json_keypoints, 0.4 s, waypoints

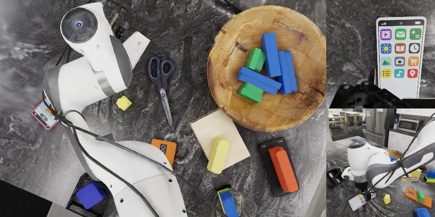R 612 389 43, 2 0 -100, -95 32 -2, 88. Camera 499 204 972, -1 -1 -100, 25 -97 0
{"arm": {"points": [609.4, 389.0, 163.3, 663.4, 371.3, 44.5, 561.2, 406.3, 42.0]}}

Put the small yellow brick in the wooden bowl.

{"arm": {"points": [490.4, 320.6, 197.8, 536.8, 293.4, 77.7, 443.2, 347.6, 77.9]}}
